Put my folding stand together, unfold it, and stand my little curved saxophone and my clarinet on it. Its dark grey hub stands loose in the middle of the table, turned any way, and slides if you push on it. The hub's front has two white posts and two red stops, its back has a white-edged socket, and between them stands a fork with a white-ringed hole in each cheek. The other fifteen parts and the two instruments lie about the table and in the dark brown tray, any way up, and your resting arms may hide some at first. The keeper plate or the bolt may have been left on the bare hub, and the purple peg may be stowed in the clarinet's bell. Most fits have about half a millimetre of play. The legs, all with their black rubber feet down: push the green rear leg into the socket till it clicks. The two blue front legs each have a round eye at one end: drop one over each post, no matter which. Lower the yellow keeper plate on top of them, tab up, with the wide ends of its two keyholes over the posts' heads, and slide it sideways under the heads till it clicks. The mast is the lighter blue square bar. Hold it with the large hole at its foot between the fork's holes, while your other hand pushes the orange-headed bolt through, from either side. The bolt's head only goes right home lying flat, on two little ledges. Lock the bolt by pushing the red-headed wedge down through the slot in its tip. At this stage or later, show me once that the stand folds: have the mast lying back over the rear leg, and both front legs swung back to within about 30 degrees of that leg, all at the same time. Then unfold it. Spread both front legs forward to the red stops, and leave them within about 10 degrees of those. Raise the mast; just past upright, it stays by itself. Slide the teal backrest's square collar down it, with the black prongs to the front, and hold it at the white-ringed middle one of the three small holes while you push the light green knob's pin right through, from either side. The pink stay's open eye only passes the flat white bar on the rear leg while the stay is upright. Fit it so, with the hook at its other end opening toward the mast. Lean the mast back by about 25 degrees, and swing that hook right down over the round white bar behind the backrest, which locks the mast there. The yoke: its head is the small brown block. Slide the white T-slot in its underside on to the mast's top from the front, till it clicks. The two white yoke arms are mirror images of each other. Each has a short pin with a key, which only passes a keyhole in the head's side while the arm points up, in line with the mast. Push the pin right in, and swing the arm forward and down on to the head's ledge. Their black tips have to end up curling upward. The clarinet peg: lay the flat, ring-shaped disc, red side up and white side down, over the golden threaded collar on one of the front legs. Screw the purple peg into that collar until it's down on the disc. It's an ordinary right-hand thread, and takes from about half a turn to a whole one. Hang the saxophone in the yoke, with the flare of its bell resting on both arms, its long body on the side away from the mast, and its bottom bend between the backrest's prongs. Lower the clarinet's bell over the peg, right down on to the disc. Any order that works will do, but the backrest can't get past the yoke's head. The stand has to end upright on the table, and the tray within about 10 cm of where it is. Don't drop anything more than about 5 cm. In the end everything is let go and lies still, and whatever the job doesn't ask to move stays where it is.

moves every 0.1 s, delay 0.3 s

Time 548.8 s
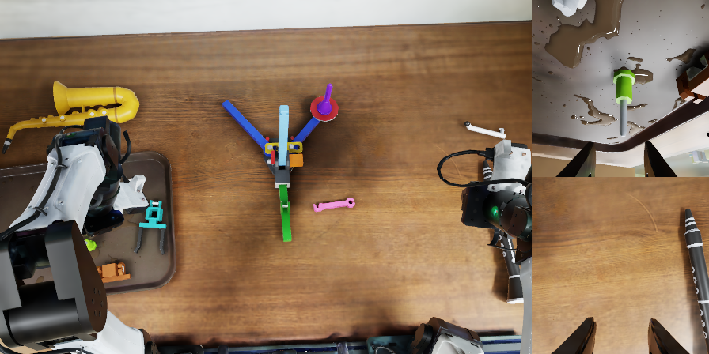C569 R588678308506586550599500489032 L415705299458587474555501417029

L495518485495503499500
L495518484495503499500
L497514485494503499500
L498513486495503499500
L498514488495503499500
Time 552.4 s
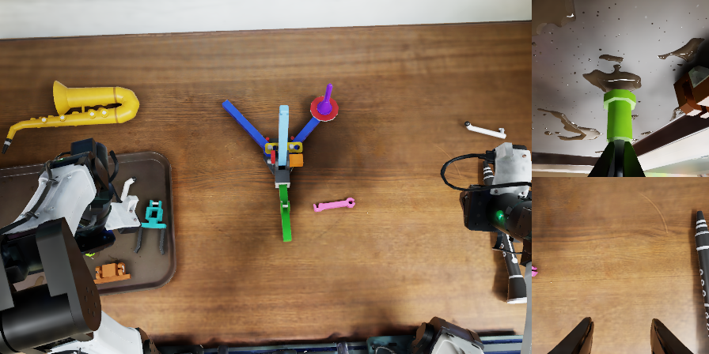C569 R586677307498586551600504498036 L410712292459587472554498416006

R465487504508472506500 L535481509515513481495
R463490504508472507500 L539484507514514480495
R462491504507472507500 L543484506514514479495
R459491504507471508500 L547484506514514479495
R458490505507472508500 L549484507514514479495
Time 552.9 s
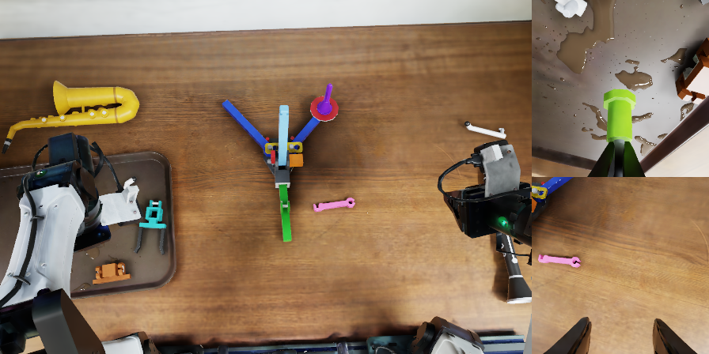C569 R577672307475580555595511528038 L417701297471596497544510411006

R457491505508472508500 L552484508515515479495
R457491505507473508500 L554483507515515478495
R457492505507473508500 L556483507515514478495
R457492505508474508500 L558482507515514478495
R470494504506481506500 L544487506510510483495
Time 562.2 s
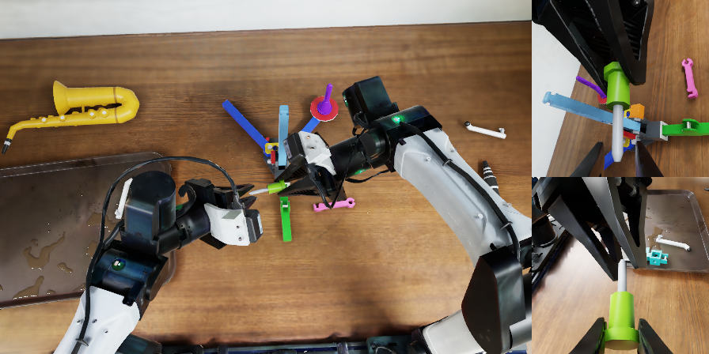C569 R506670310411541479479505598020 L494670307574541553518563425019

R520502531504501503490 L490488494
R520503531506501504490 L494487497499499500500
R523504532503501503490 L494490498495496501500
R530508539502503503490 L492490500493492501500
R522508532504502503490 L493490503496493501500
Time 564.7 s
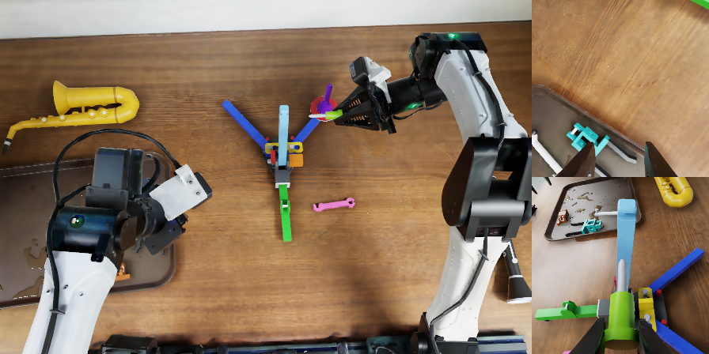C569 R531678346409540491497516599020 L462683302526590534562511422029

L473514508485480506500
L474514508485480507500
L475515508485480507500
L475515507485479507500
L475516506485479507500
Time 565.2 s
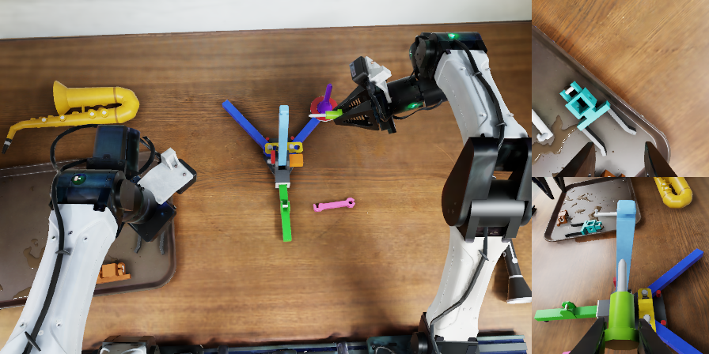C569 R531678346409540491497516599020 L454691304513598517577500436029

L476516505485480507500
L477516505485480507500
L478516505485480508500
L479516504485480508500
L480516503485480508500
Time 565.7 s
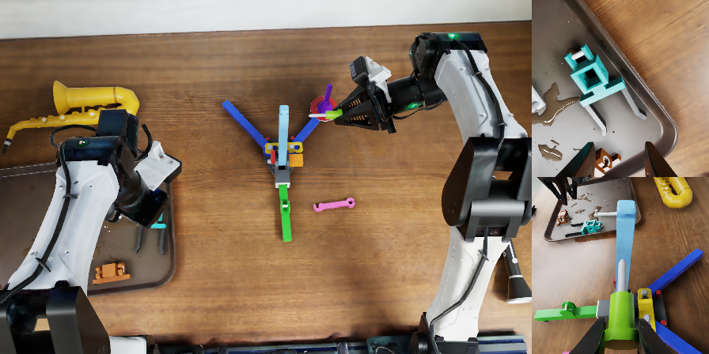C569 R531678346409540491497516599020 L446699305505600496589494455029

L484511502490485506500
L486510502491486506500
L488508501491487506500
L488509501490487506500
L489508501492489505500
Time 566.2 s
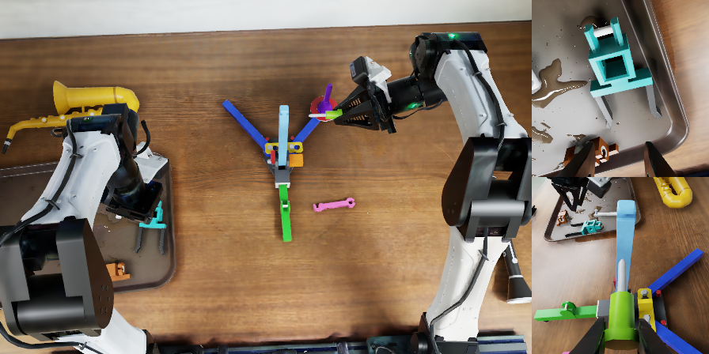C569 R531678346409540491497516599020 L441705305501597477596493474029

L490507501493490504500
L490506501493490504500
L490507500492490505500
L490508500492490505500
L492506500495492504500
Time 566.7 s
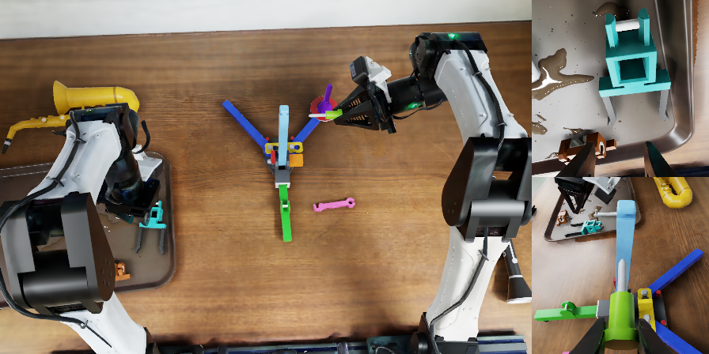C569 R531678346409540491497516599020 L439709304500594466599495485029

L493503501497494503500
L494501501498495503500
L494501502498496502500
L494501501498497502500
L494501501498497502500
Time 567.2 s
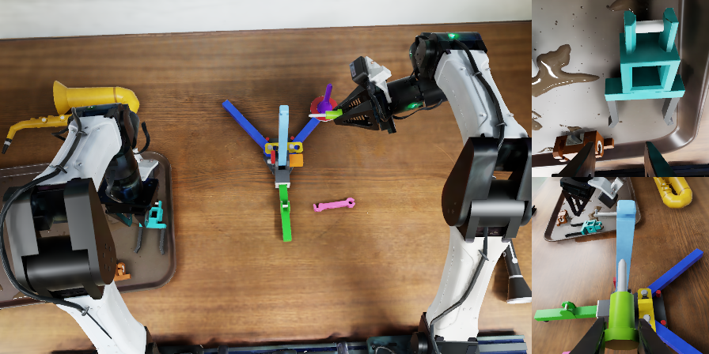C569 R531678346409540491497516599020 L438711304500592460600496492029

L495501501499498502500
L497500501
hold
hold
hold
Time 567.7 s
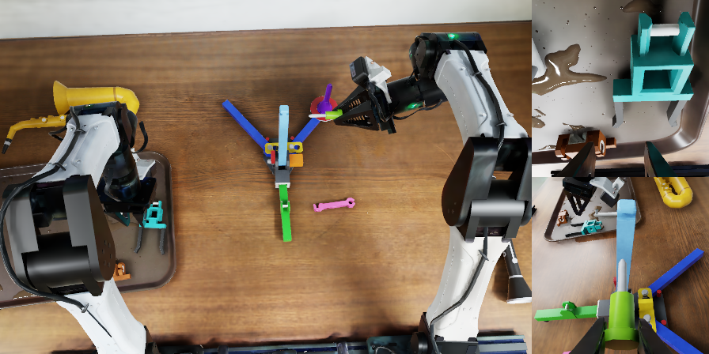C569 R531678346409540491497516599020 L437711304500591459600498495029

hold
L500509495
L500516491
L500516489
L501516484
L501516486
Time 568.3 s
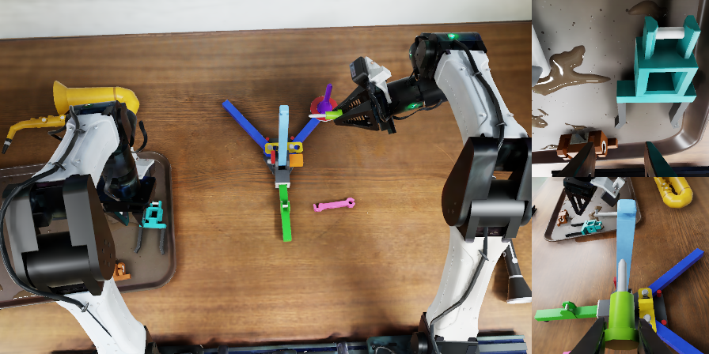C569 R531679346409540491497516599020 L436712305499592460600499495029

L501515485
L501513486
L501512487
L501511489
L501511489
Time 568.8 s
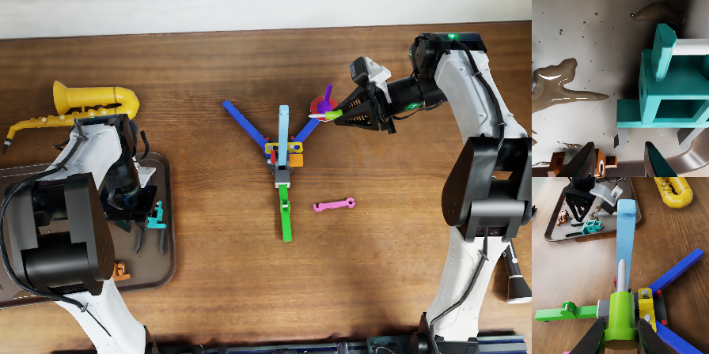C569 R531679346409540491497516599020 L436717302499592460600499496029

L501511489
L501512488
L501509489
L501507490
L502505491
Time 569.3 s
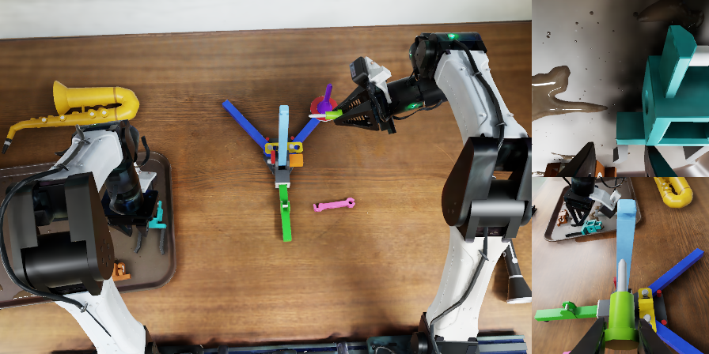C569 R531679346409540491497516599020 L436720301499592461600499496029

L502505491
L502505491
L501504493
L501502497
hold
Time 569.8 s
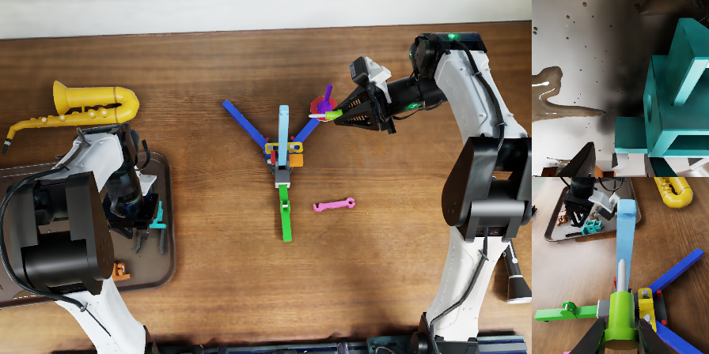C569 R531679346409540491497516599020 L436721299499592460600499496029

hold
L500500500500501501470
L500500500500500501470
L500500500500500501491
L501499500500500500495
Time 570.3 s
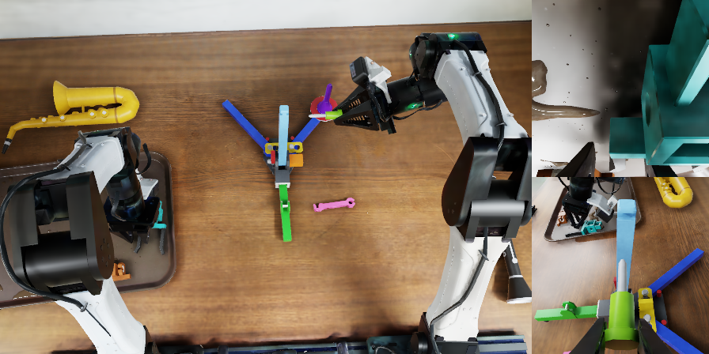C569 R531679346409540491497516599020 L436722298499591459600499496019

L501499500500500500495
L501500500500500500495
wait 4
L500488500
L499477500
L503465505501504500495
L505457517505509500495
L506461524508515500495
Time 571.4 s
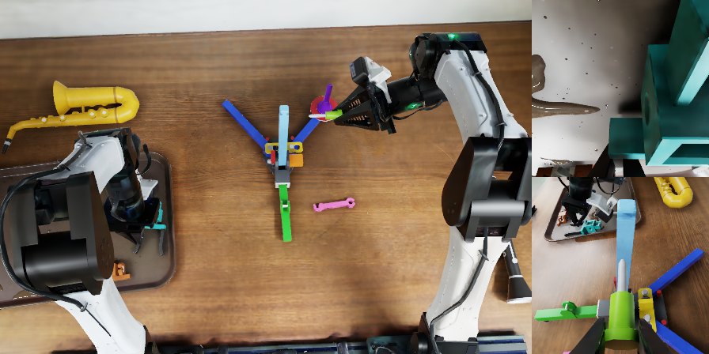C569 R531679346409540491497516599020 L436721296499590457600499496006

L507468523507521500495
L506473520505524500495
L506474519505526499495
L506475521505526499495
L507476521505527499495
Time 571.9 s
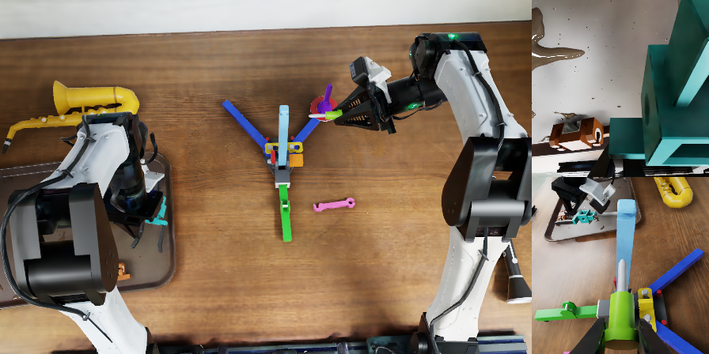C569 R531679346409540491497516599020 L439710298493589455598498481006

L508477521505527499495
L509478521504527499495
L510478521504527499495
L510479522504527499495
L511482522503527499495
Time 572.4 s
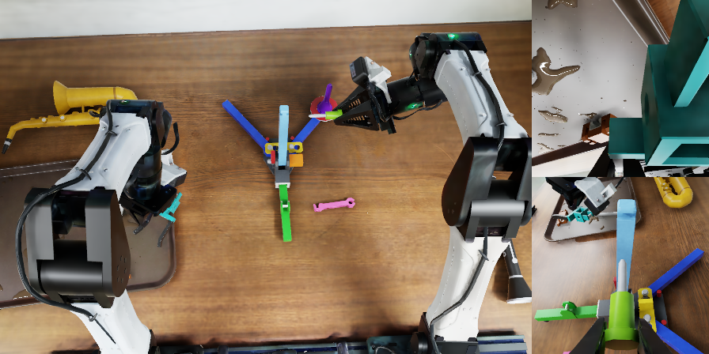C569 R531679346409540491497516599020 L442705303481590460587497451006

L511483522503527499495
L512485522503527499495
L512488521502527499495
L513490522502527499495
L513491524502527499495
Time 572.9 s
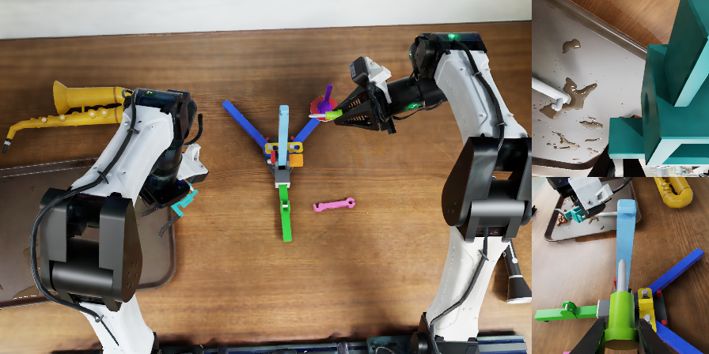C569 R531679346409540491497516599020 L447701309470591470566497425006

L514493525502527500495
L514495524502527500495
L514498523501528500495
L514499523500528500495
L514501522500528500495
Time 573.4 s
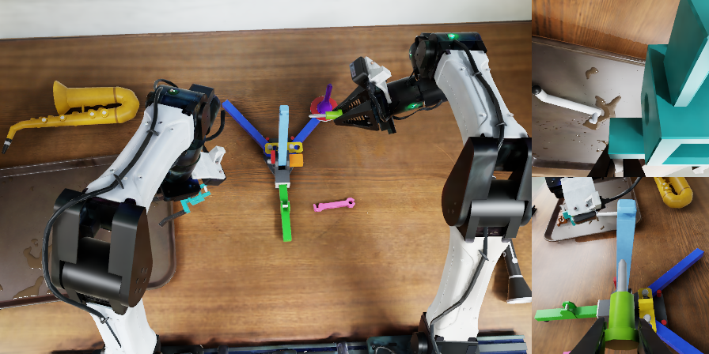C569 R531679346409540491497516599020 L452699315463591482539497408006

L514502522500528500495
L514503520500528500495
L513505517498528501495
L512508513497528502495
L510511511496528503495
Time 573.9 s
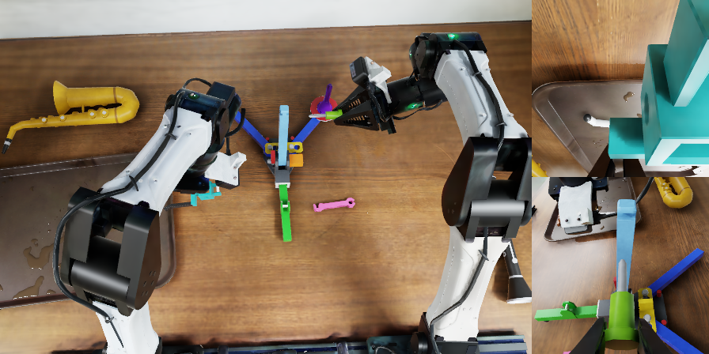C569 R531679346409540491497516599020 L457700322460592497507500400006

L510514509496528503495
L510515509496528503495
L509516508496528502495
L509516507496528502495
L509517506496529502495
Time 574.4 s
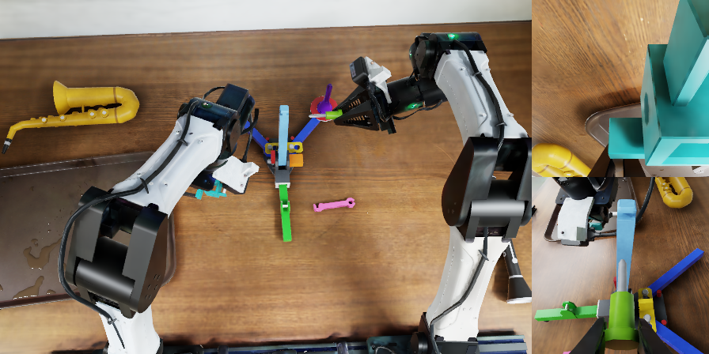C569 R531679346409540491497516599020 L462704329462592512474502403006

L510517506496529502495
L509519504496523502495
L508519503496517502495
L508519501497512501495
L507519500497509500495
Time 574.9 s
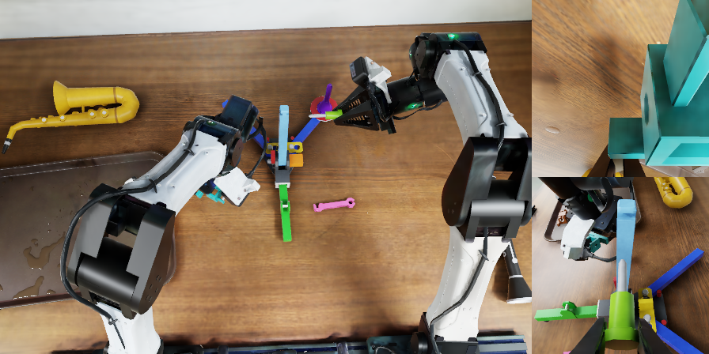C569 R531679346409540491497516599020 L465712333466591523445501416006

L505514499497507500495
L505512499497505500495
L505512498497504499495
L504512498497503499495
L504512497497503499495
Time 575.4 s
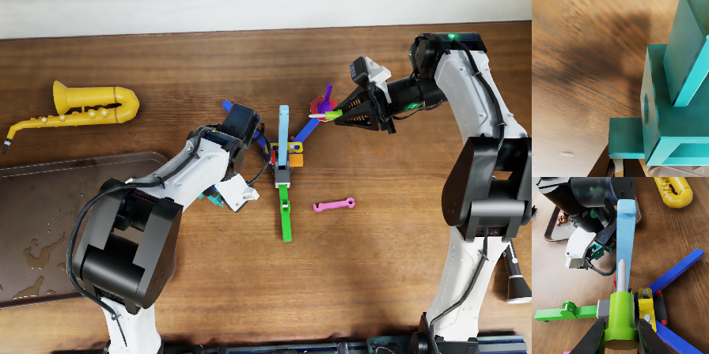C569 R531679346409540491497516599020 L467718335467591527436499423006

L504512498498502499495
L504512498
L504509498498502499495
L504506498498502499495
L504505498
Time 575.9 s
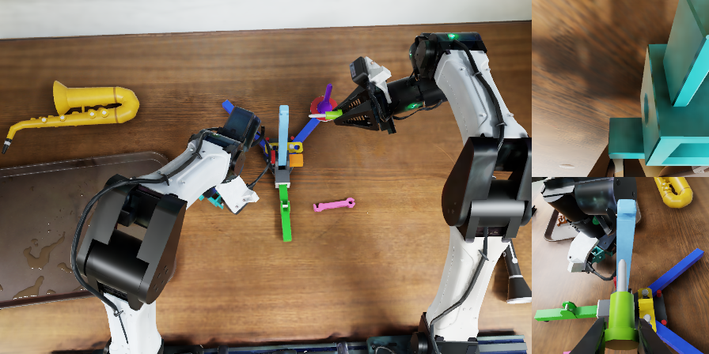C569 R531679346409540491497516599020 L467721335467591527435499424006

L505504499
L505504499
L504503499
L503502500
L502500500
hold
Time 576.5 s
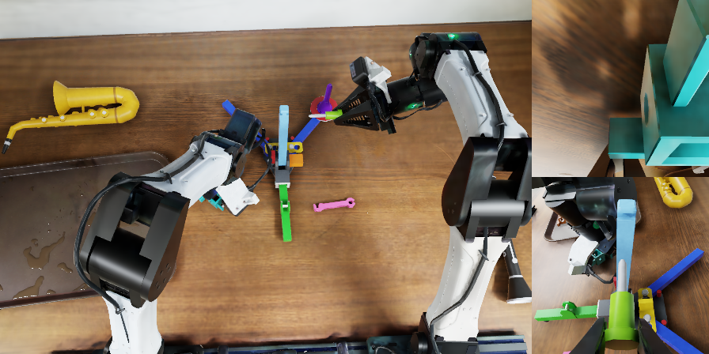C569 R531679346409540491497516599020 L467722334467591526434498425006

L501500501500500499516
L501500501500500499516
L501500501500500499512
hold
hold
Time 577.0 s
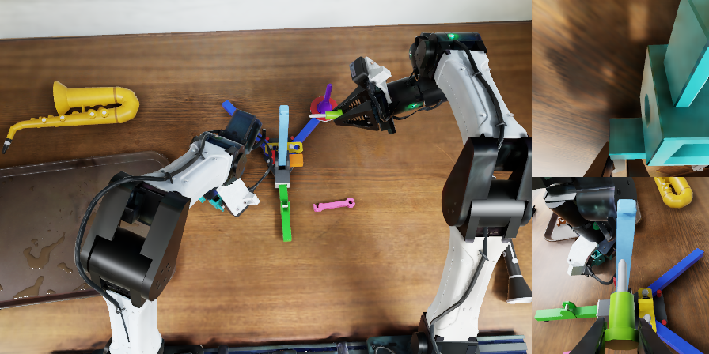C569 R531679346409540491497516599020 L468723334468591525433498425015

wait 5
L503488497
L508476493
L510469493502497500500
L514461498507493498500
L512464503512485496500
L509470504514479495500
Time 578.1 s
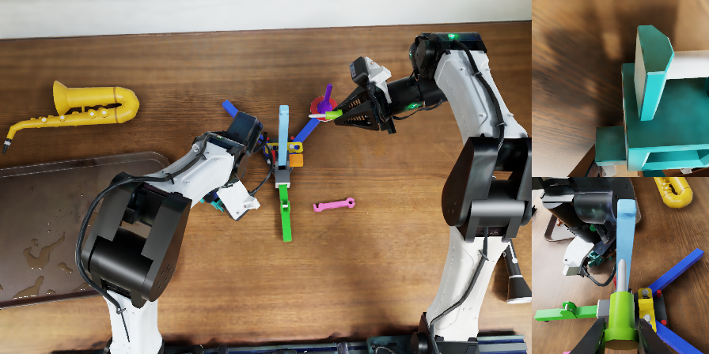C569 R531679346409540491497516599020 L468722331467592521432493427021

L505476502515475496500
L504477501515474496500
L505477501516473496525
L505476502517472496525
L505476502518472496512
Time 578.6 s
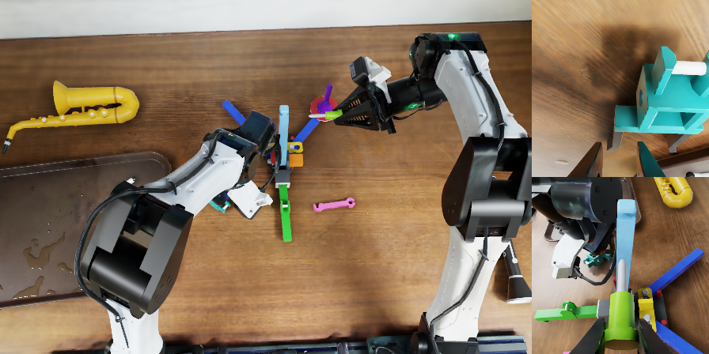C569 R531679346409540491497516599020 L472717329466592521445499416021

L505476502519472496500
L505477501519472496500
L506477501520472496500
L506477501520473496500
L506478501521473496500
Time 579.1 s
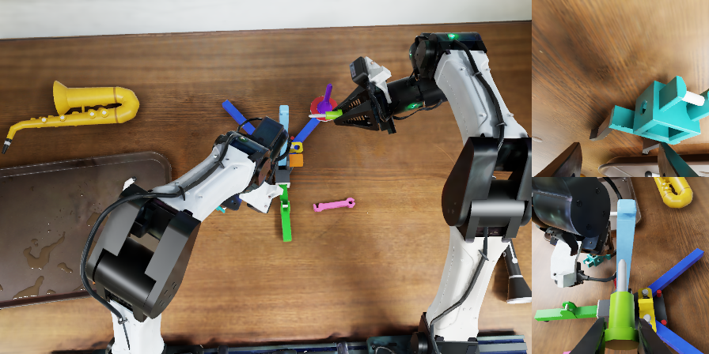C569 R531679346409540491497516599020 L474715326462590522472511405045

L505479500521473495500
L505479500521473495500
L505480499521473495500
L505480498521474495500
L506480499522474495500
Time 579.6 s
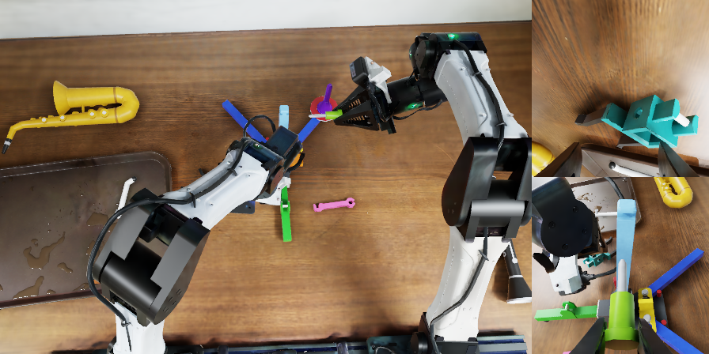C569 R531679346409540491497516599020 L477714323457587524501527404045

L505481498522474495500
L503482501518480496500
L503483502518482496500
L502484501518482496500
L502484501516484497500
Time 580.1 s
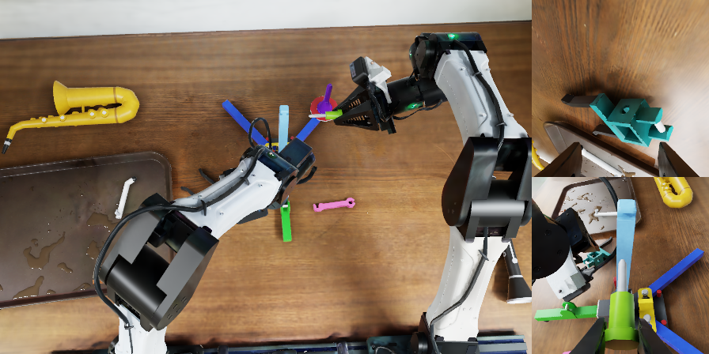C569 R531679346409540491497516599020 L480712320453585526528542414045

L502485499517483497500
L502486498518482497500
L502486499516484497500
L499487501513488498500
L497488503509492499500
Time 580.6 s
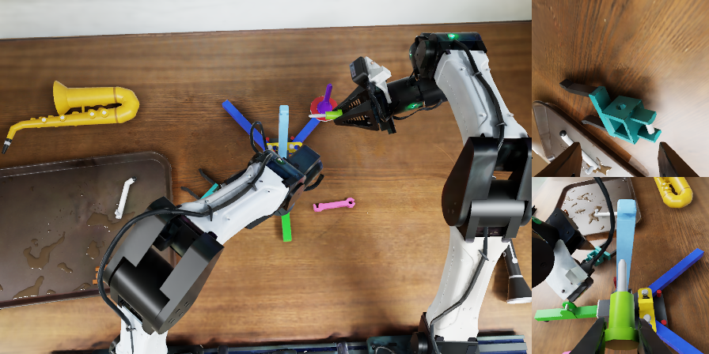C569 R531679346409540491497516599020 L482711318451583529544552427045

L497488504507495500500
L497489503506497501500
L498489504506498501500
L499489504505499501500
L500491503504499500500
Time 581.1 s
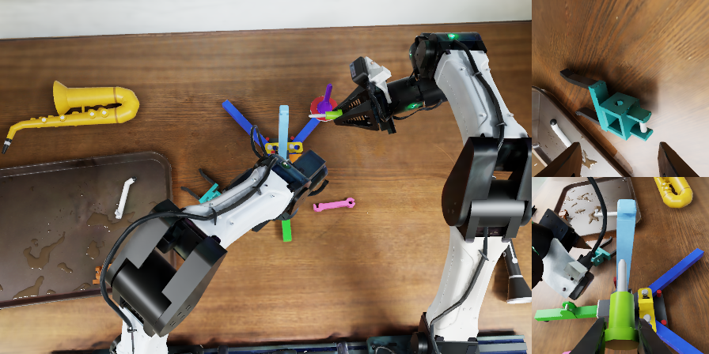C569 R531679346409540491497516599020 L482711317450581530553556436045

L501492503503500499500
L502494502
L501497502
hold
hold
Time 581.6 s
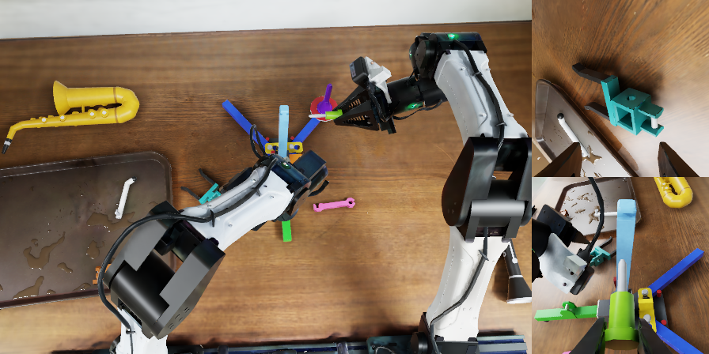C569 R531679346409540491497516599020 L481709318448579532553559439045

hold
L503501498504495498500
L504501495509489497500
L506501493513484495500
L504502492516481495500
L502503491516479494500
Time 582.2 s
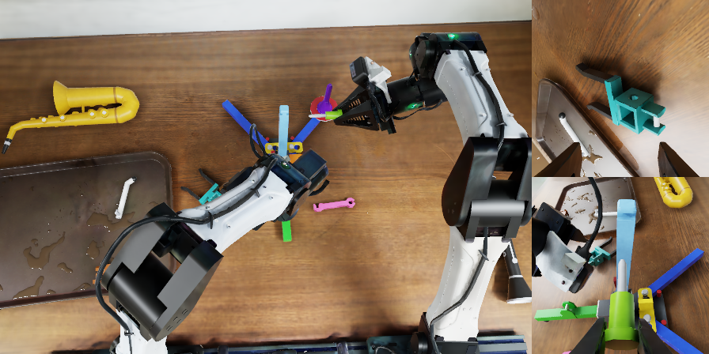C569 R531679346409540491497516599020 L482708318449579533555560442045

L501505491517478494500
L500507491517479495500
L499508490517479495500
L498510490516479495500
L496512489516479496500
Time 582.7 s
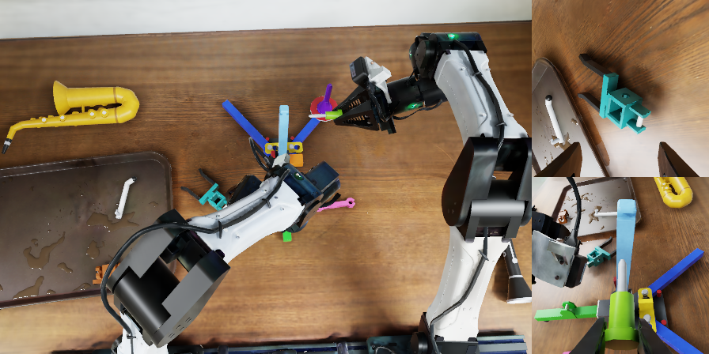C569 R531679346409540491497516599020 L486707316448576538570564467045

L495514489516480496500
L494516489515480496500
L492517489515481496500
L491518489515481497500
L491518489516481497500
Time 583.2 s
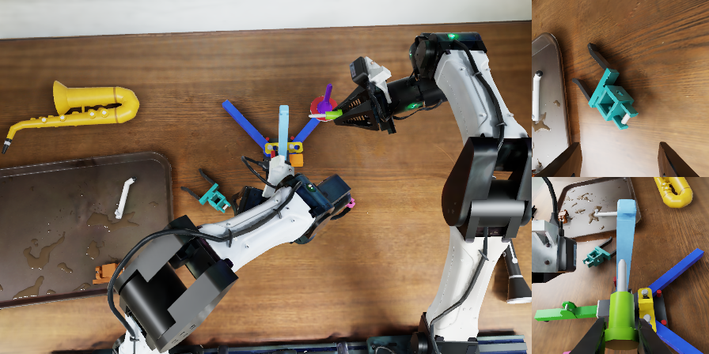C569 R531679346409540491497516599020 L489706314447573544581558500045

L491518490516482496500
L489518490516482496500
L489518491516482496500
L489519492517483495500
L489519492517484495500
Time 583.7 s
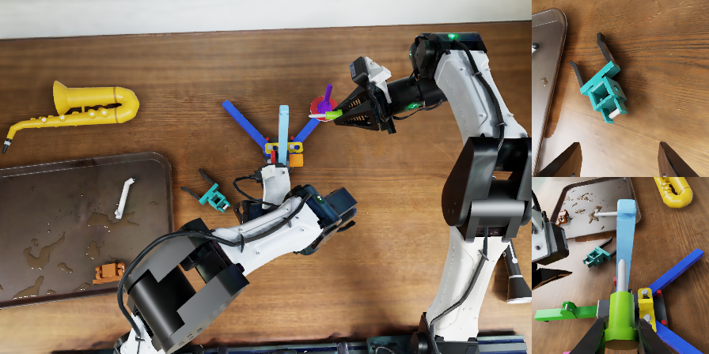C569 R531679346409540491497516599020 L490707312445569548584546530045

L488518493517484495500
L488518494517484495500
L487518495517485494500
L486518495517485494500
L485517495516486494500
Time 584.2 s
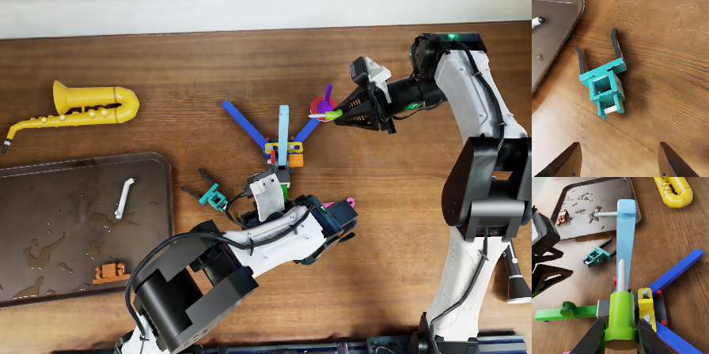C569 R531679346409540491497516599020 L490709312443564552579526555045

L486517495515487495500
L486516495510491499500
L488515494505495502500
L488514494501498504500
L489514493499499505500
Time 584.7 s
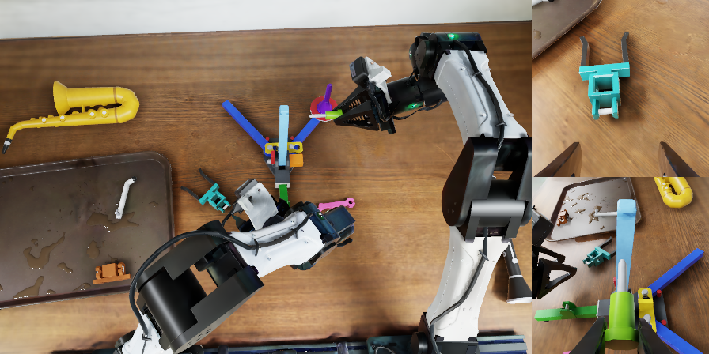C569 R531679346409540491497516599020 L489710312443560556570500572045

L489514493498500506500
L489513493497500506500
L491511494497500505500
L495506497498500503500
L497503499
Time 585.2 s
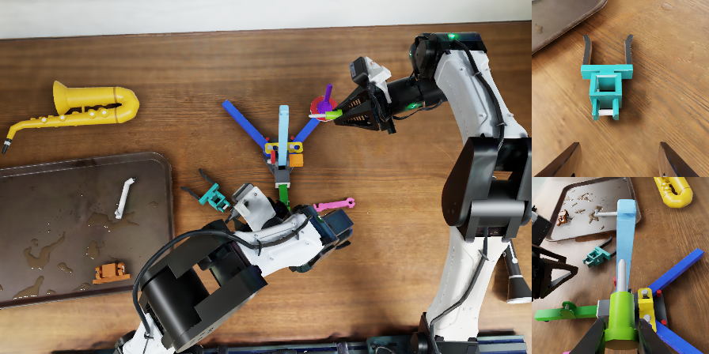C569 R531679346409540491497516599020 L487712312441558557567496574045

L498501499
hold
hold
hold
L493506505500499500500
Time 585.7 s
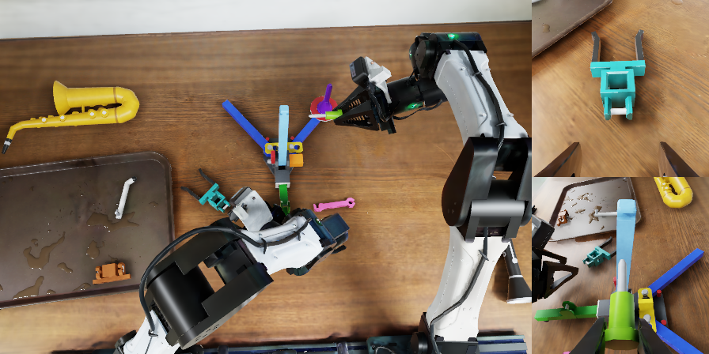C569 R531679346409540491497516599020 L486714311440557556568499574045

L488510509500498500500
L487510509
L485508510498498503500
L487508509498498503500
L488508509499499502500
L489506508
L489504507
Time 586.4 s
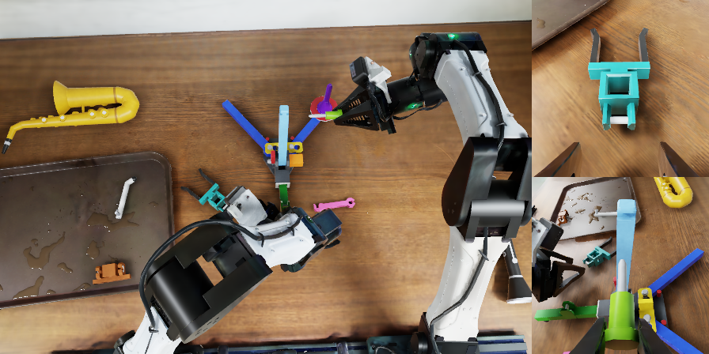C569 R531679346409540491497516599020 L483718313439557555566497575045

L491503506498500503500
L491503507498500502500
L491504507
L491503507
L492502505
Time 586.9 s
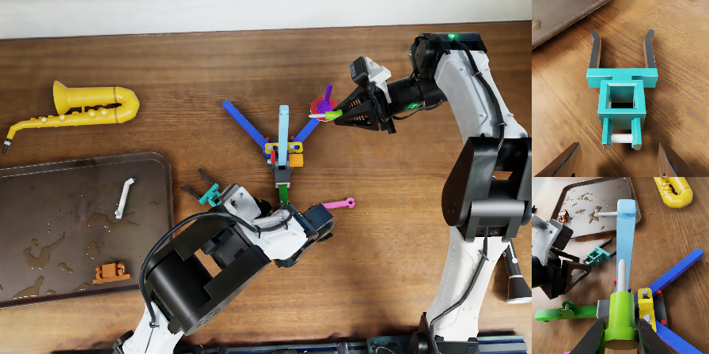C569 R531679346409540491497516599020 L480720315438556555565498576045

L495500504
L496500502
L496499502
L496500503
L497500503
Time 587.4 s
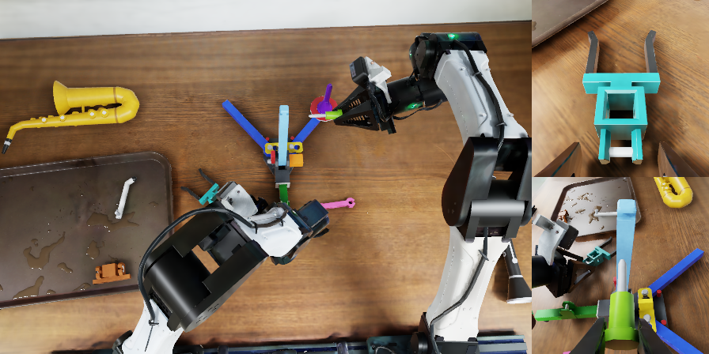C569 R531679346409540491497516599020 L479721316438556555565498576045

L497499502
L498499501
hold
L500500501500500500465
L500499500500500500465
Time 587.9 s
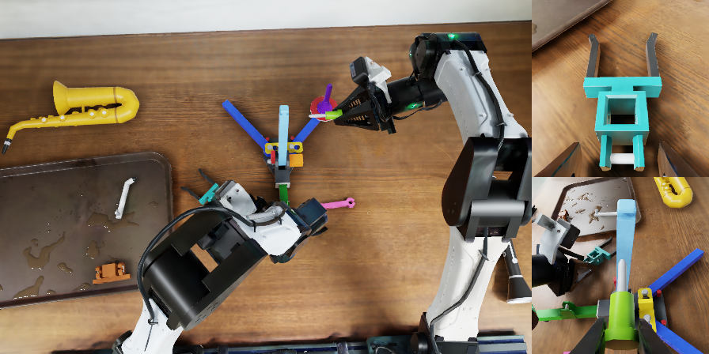C569 R531679346409540491497516599020 L478721317438556554565499576045

L500500500500500500483
L500500500501500500489
L500500500500500500489
L500500500500500500489
hold
